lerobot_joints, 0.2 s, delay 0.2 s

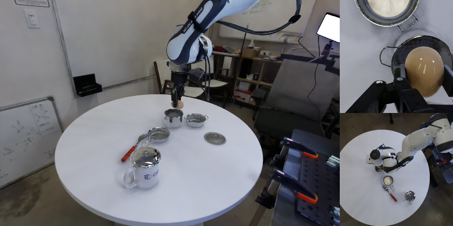R joints -1 44 -8 -97 8 141 -30, 669 -97 116, 1 0 -100, -29 96 0, 45. Camera 243 527 463, 53 -71 -47, -79 -62 5
{"j1.pos": -1.5, "j2.pos": 44.1, "j3.pos": -7.8, "j4.pos": -96.7, "j5.pos": 7.6, "j6.pos": 141.0, "j7.pos": -30.1, "grip.pos": 51}

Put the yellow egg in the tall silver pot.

{"j1.pos": -0.3, "j2.pos": 46.5, "j3.pos": -8.1, "j4.pos": -93.8, "j5.pos": 7.5, "j6.pos": 140.2, "j7.pos": -28.4, "grip.pos": 5}
